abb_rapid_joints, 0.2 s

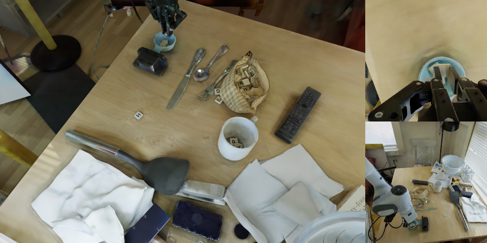R joints 8 9 -14 -163 8 172 22, 348 -50 55, -1 0 -100, 57 82 -1, 17. Camera 961 -1 596, -47 0 -88, 0 100 0
MoveAbsJ [8.1,9.1,-14.2,-162.8,8.1,171.5,22.0], vmax, fine, tool0;
g_MoveTo 16.8;

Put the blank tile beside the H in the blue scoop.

MoveAbsJ [6.2,10.2,-12.5,-161.7,10.0,171.7,20.0], vmax, fine, tool0;
g_MoveTo 0.5;
